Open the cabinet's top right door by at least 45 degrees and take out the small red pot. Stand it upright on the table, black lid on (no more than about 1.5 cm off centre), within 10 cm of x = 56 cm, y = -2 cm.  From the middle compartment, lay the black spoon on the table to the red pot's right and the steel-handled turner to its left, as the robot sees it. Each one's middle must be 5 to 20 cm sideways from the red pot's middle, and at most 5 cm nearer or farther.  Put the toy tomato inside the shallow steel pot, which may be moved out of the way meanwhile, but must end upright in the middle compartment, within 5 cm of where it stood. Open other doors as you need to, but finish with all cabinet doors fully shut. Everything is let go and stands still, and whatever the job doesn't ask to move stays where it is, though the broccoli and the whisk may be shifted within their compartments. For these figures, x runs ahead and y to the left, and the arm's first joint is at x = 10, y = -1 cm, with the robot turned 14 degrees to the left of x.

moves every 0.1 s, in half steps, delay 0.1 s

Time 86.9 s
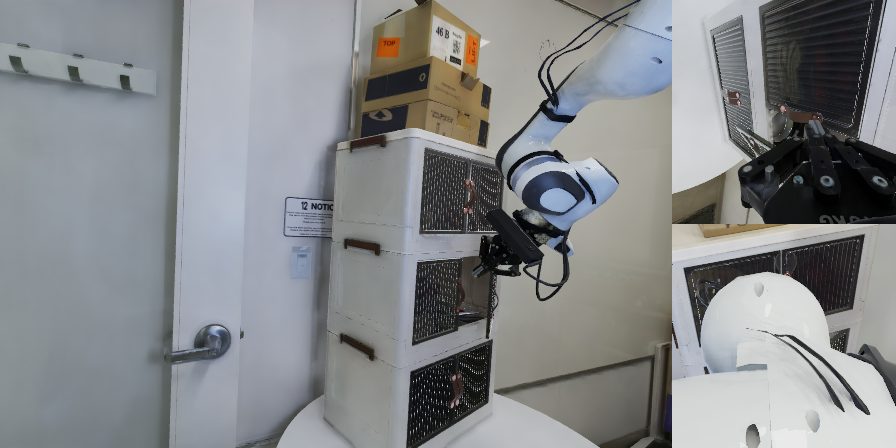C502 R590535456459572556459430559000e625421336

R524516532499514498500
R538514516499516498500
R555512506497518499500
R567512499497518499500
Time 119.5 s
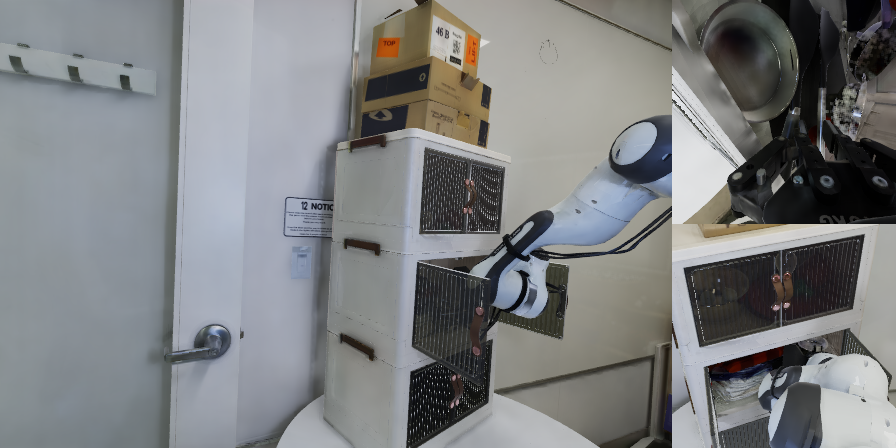C502 R603576506478570568487428569028e637473378

R516460469507494484513
R514470473501498490500
R514474477500498493500
R512474481501500495500
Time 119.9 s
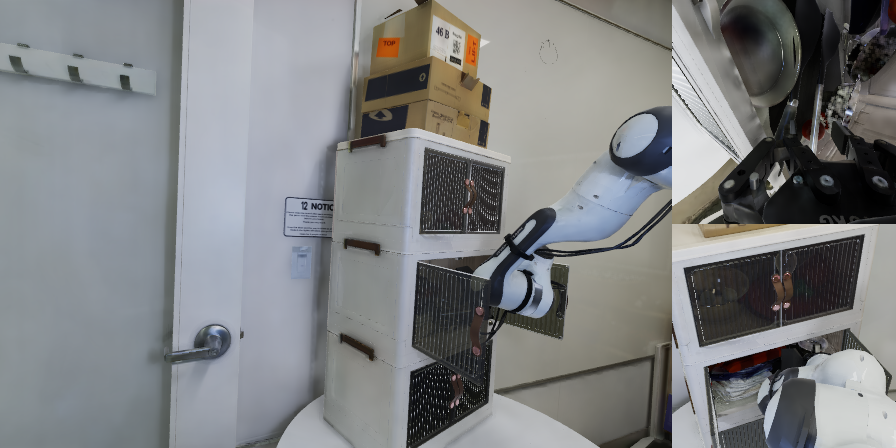C502 R604573504480568570480427566045e637470377

R511474484
R508474486
R504478491
R499484494
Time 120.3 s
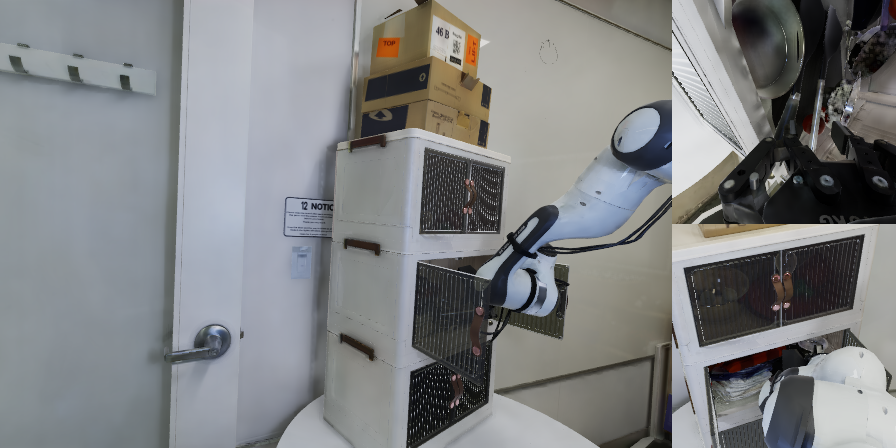C502 R606572503482569570478428565045e636467377

R496492498
hold
R497502502
R498504504
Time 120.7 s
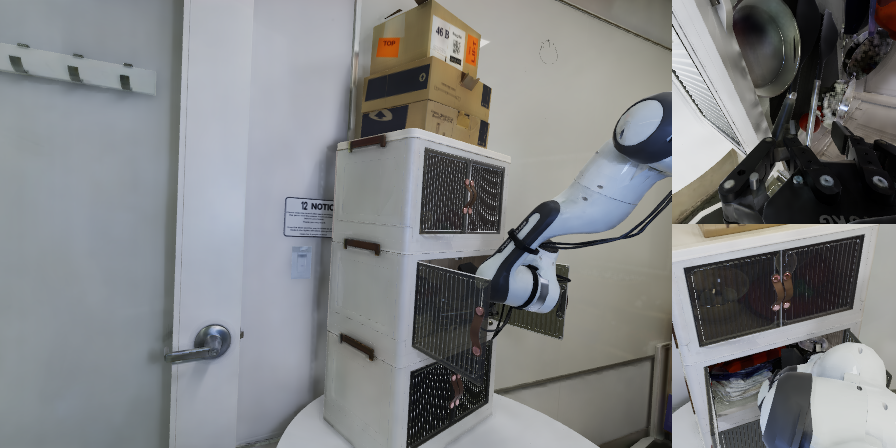C502 R606570502482569570478427565045e636465376

R500502504
R500502504
R500502504
R500502504
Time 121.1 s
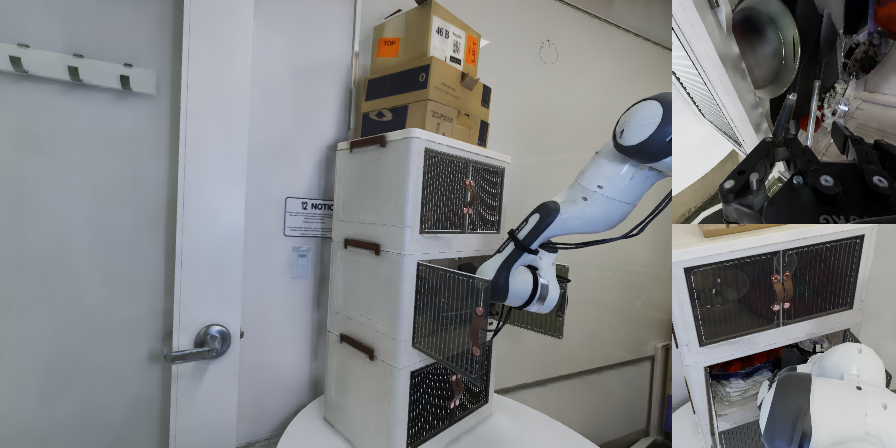C502 R605570502482569570479427565045e636465376

R500502504
R500502504
R500502504
R489504497501490490491
R479504489501480483491
R472508482498478482490
R471510476493480485500
R482510478493484488500
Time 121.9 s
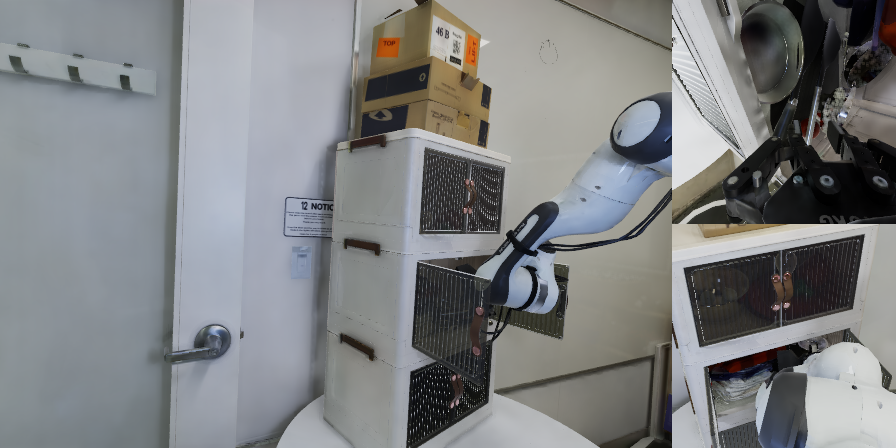C502 R603570501481569570472428564035e635465376

R487512475489486490500
R490512476488488491500
R493510476488490491500
R495510480488492491500
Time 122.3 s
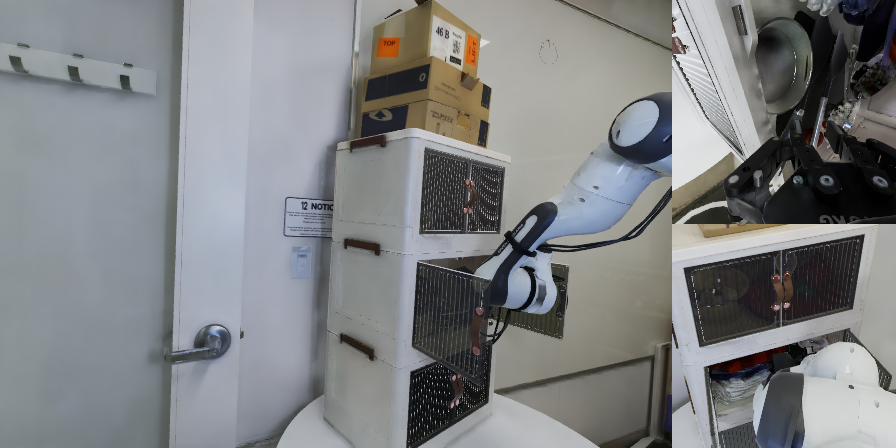C502 R600573499480571567469430565034e634465376

R497510483486494492500
R498508485486494492500
R501508490486500497500
R504508495484504500500
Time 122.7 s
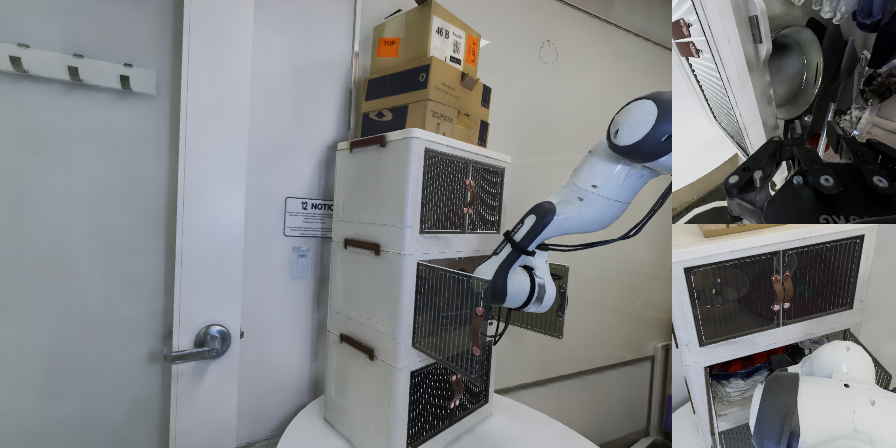C502 R600575498481575564466434567034e633464376

R502504496487504501500
R500500500491502501500
R497496499493502500500
R497498499495500499500
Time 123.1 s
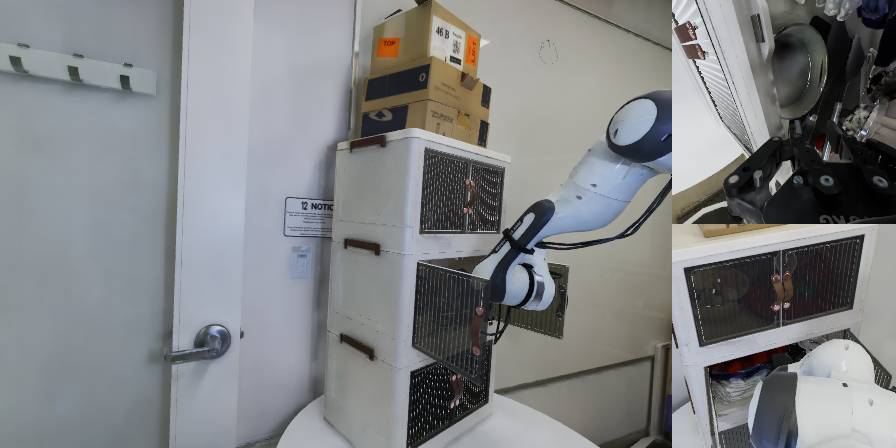C502 R600576497481577561467436570034e633464375

R497496499
R497496499
R499496498
R499496498
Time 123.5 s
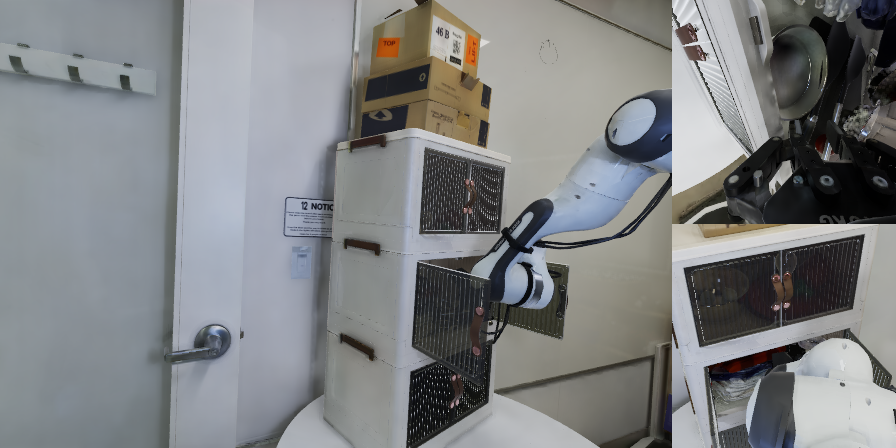C502 R600576497481578560467437571034e632464375

hold
hold
hold
hold
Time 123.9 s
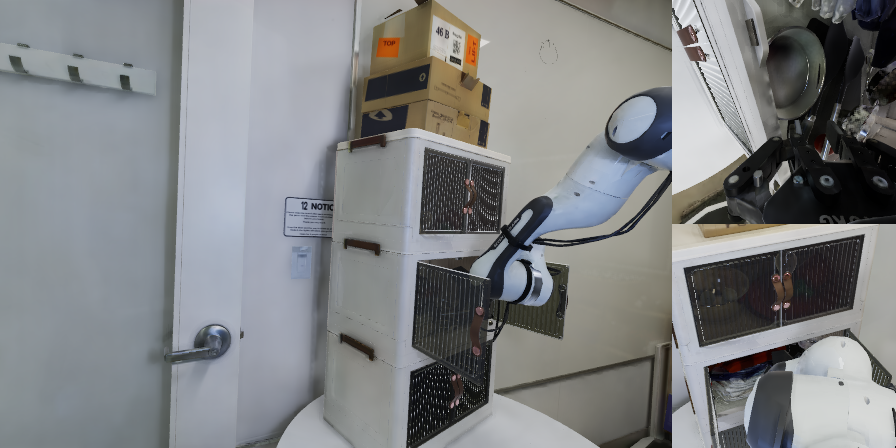C502 R600576498482578559467438572034e632463375

hold
R504502507499506505500
R507504515496512509500
R507504524495518515500
R507504531494520518500
R506506536495522519500
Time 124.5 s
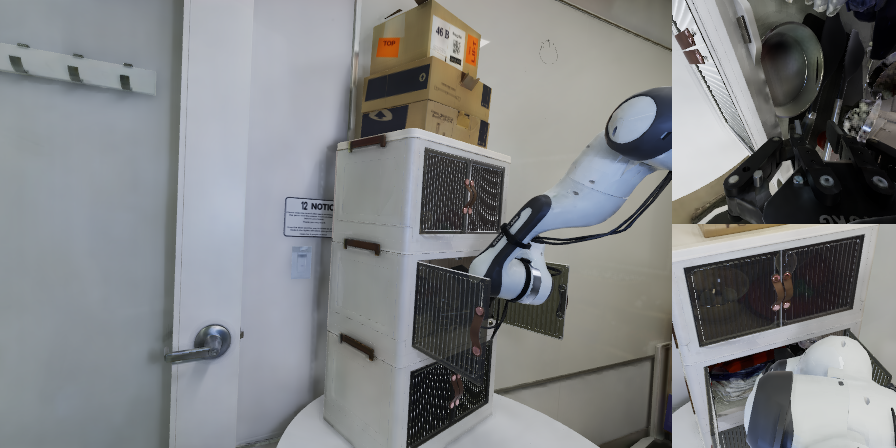C502 R601575498482579558474439575034e632463375

R506510541494522520500
R506512544495522522500
R505514546496522521500
R505514546500518519500
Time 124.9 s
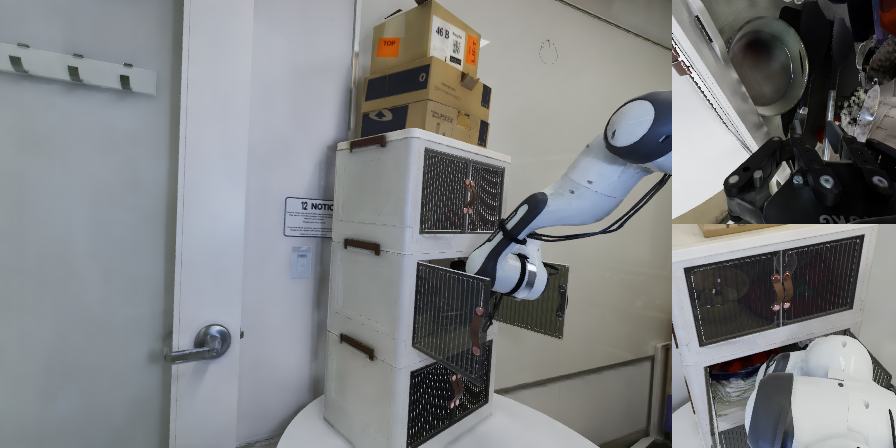C502 R602575502482580557487440579034e632465376

R504514545502512515500
R503516543503506512500
R502516541503504512500
R500518538502502511495
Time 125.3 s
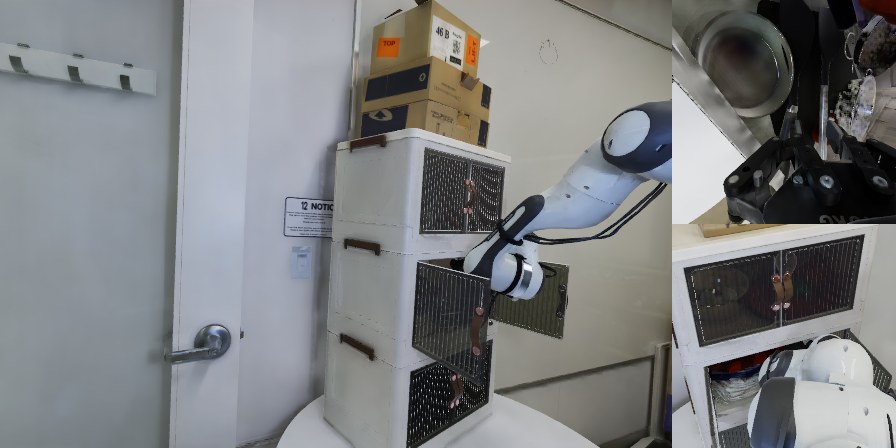C502 R603575506481579558494440580034e632468377

R499520533501502509495
R497522530502500508495
R495524526501500506500
R496524524
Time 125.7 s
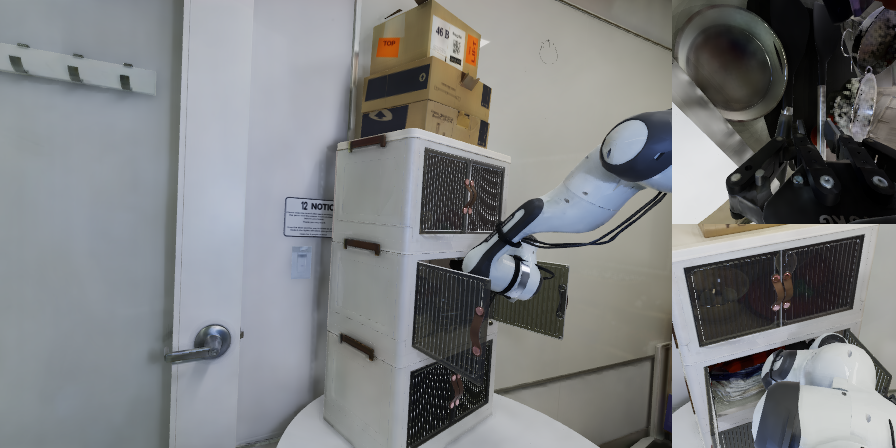C502 R603577509479579557496441581028e633472378

R496524524
R497522518
R498522515
R498520513
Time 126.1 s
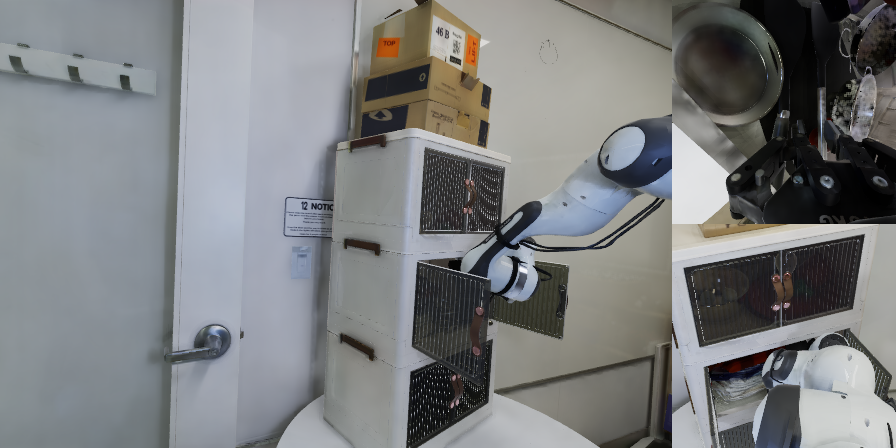C502 R602578510478579557497441580028e633474378

R499520510
R500520507
R500520507
R501520506
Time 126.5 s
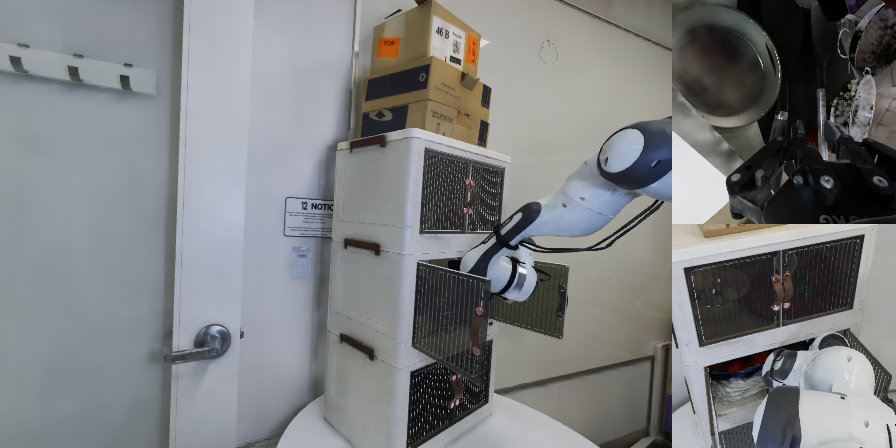C502 R602578511478579558497440580028e633475379

R504520502
R505510504
R504494507
R504496502
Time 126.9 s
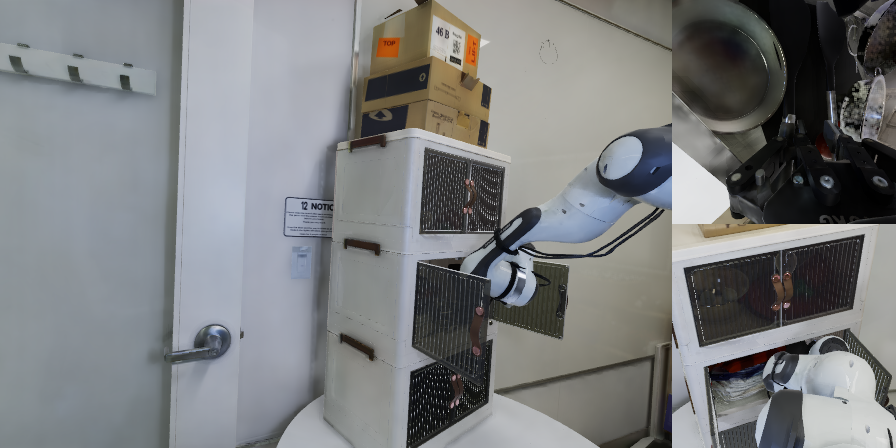C502 R602581512477579557498441580028e633478379

R503496501
R500496500
R499496498
R499496498
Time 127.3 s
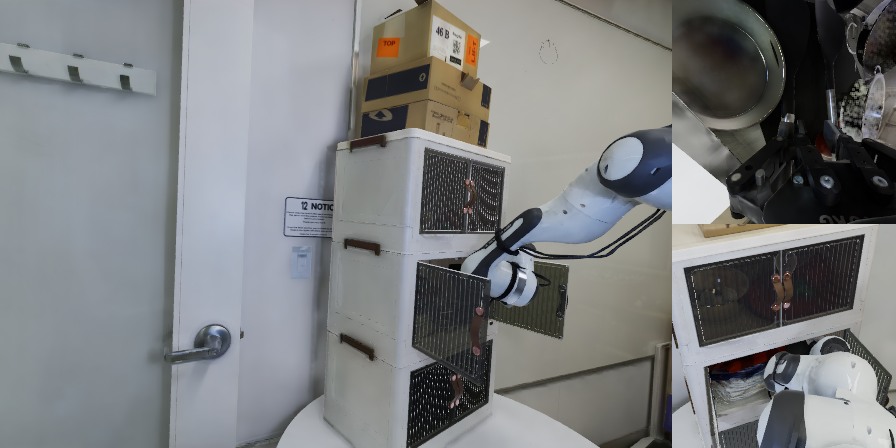C502 R602581512477579558498440580028e633478379

R499496498
R499496498
R499496498
R499496498
R499496498
R500486496509496495485
R500478493518492491485
R500476488520490487486
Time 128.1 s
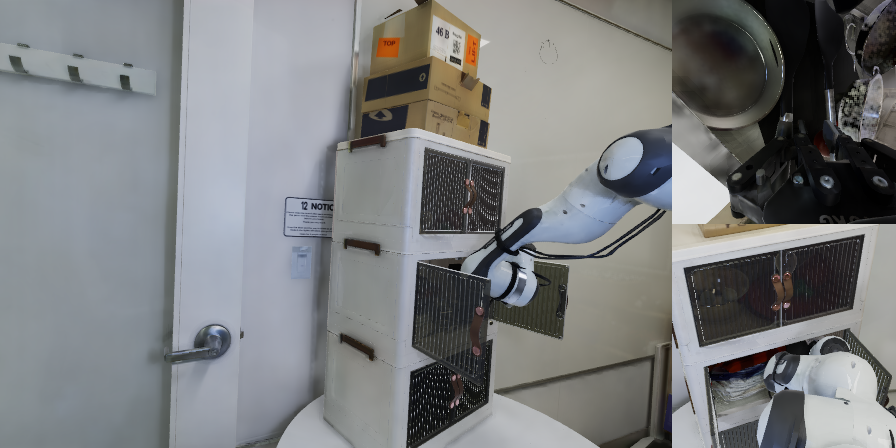C502 R602580512478577559496438579021e634478379

R500478481519490489500
R503478477516490488500
R504474476515490486500
R504468465515486482500
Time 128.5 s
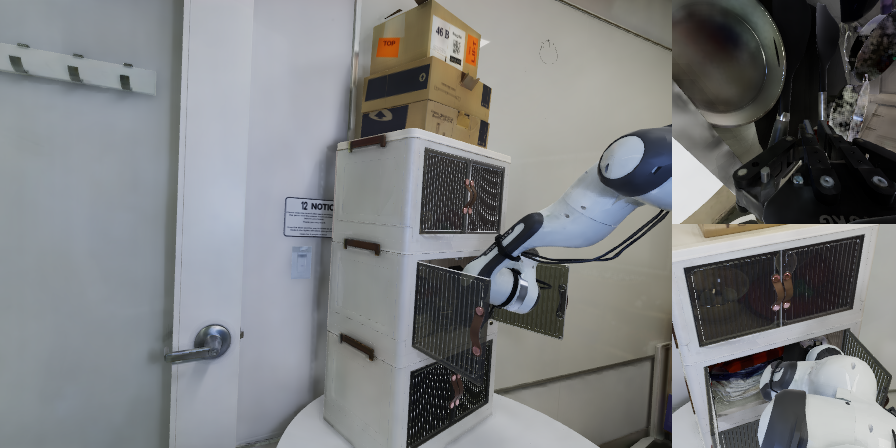C502 R602578512479572567488431571012e634478379

R501462452514482477500
R502466438507480477507
R502472431501482478507
R507478439497486483506
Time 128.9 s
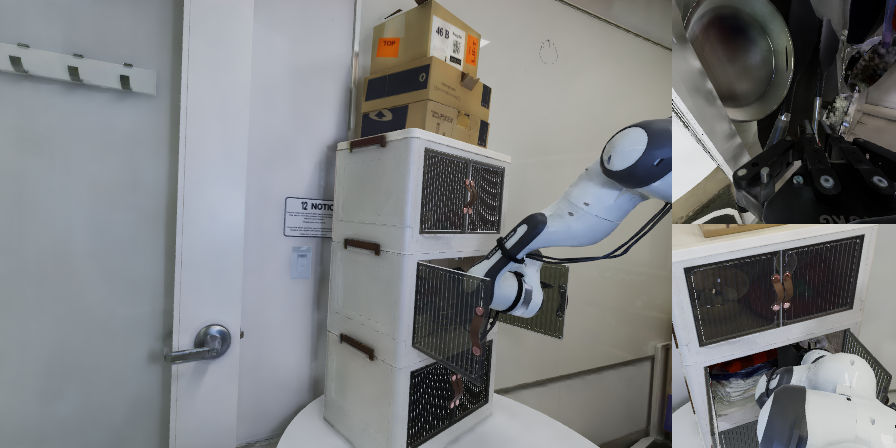C502 R600574508479568570475427564016e634474378

R512484443493490488508
R513488448491492489508
R512492451490494492507
R510494454490494492500
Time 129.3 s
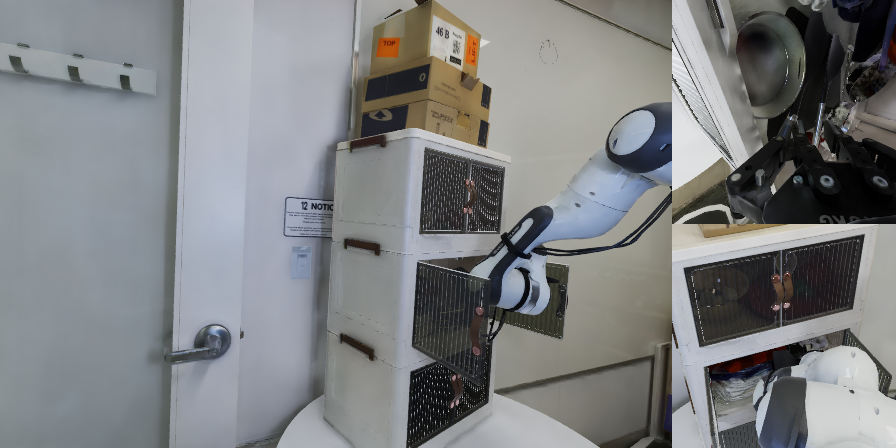C502 R599573503479570568468429563028e634468377

R511494460491496494500
R512500467489498493500
R513506471485498495500
R512512474482500494500
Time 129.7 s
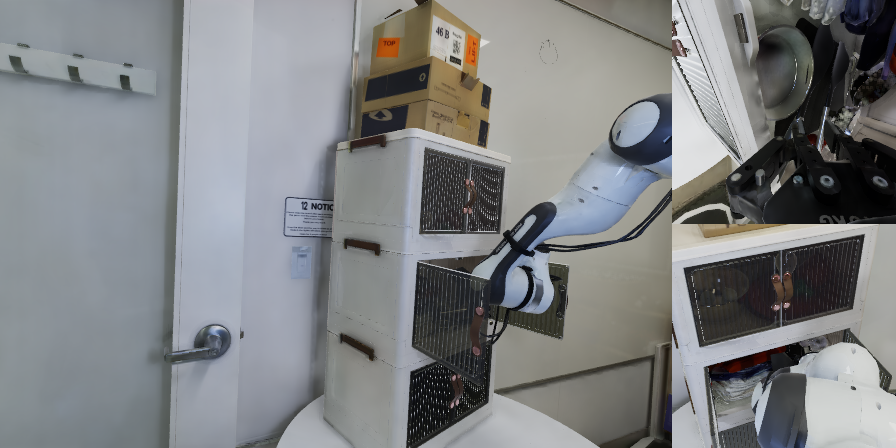C502 R598573499479572566466431564028e635466376

R511506479485500495500
R511500484490502495500
R511496487493502497500
R509494488495502496500
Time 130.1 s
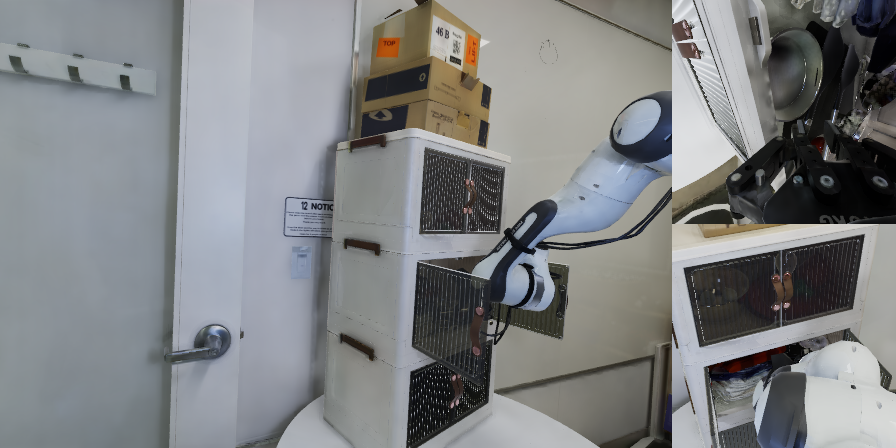C502 R599575498479575562464435567028e635465376

R509496488495502496500
R509496488495502496500
R507494489
R505494490
